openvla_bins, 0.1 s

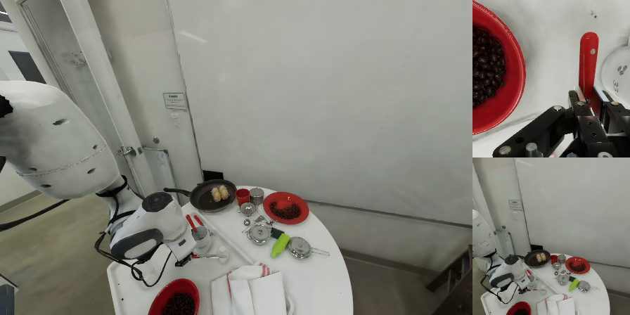R -181 385 601, 7 80 59, 6 -60 80, 14. Camera 707, -7 -89 -45

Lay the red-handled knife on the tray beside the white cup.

118 124 133 125 133 131 0
